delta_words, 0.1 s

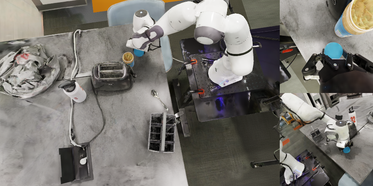R -4 1380 668, -3 98 -19, -96 2 29, 74. Camera 1423, 0 97 26, 100 0 0

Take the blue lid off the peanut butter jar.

R left 6 down 18 away 5 tipleft 1 close 40
